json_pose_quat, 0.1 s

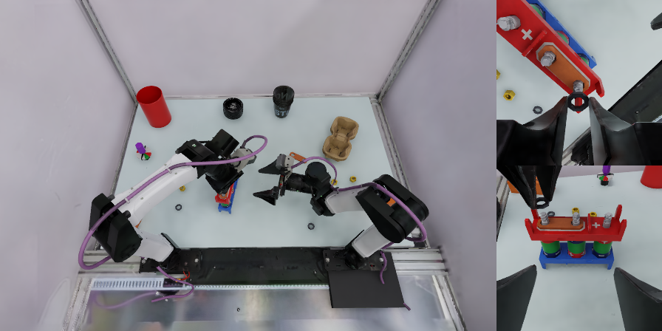R 231 5 150, 20 98 -4, 98 -20 0, 87. L 204 124 172, 20 -27 -94, -81 -59 0, 24. Camera -183 30 969, 51 1 -86, 0 -100 -2
{"right": {"position": [0.231, 0.005, 0.150], "rotation": [0.438, -0.560, -0.454, -0.537], "gripper": 0.087}, "left": {"position": [0.204, 0.124, 0.172], "rotation": [0.076, 0.879, -0.445, 0.155], "gripper": 0.024}}

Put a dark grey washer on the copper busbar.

{"right": {"position": [0.231, 0.005, 0.151], "gripper": 0.088}, "left": {"position": [0.206, 0.122, 0.165], "rotation": [0.077, 0.880, -0.441, 0.161], "gripper": 0.011}}
